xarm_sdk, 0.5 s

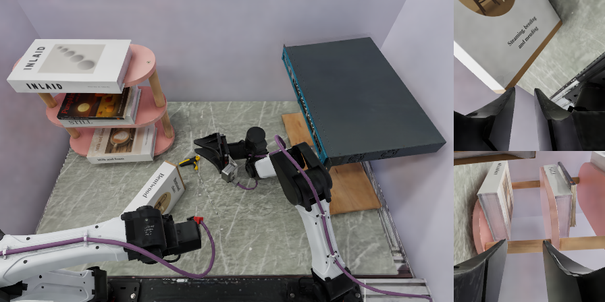R 413 53 135, -19 98 3, 8 -2 100, 39. L 125 183 161, 46 25 -85, -83 -22 -51, 23. Camera -89 -44 844, 57 1 -82, 0 -100 -1
right.set_servo_cartesian([412.8, 52.8, 135.4, 88.1, -4.1, -168.9])
right.set_gripper_position(376)
left.set_servo_cartesian([125.3, 183.1, 160.7, -148.8, 6.0, -71.8])
left.set_gripper_position(219)

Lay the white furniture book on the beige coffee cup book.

right.set_servo_cartesian([418.0, 54.1, 137.5, 87.3, -3.4, -170.9])
right.set_gripper_position(384)
left.set_servo_cartesian([168.5, 166.9, 192.2, -163.4, -1.8, -57.4])
left.set_gripper_position(678)
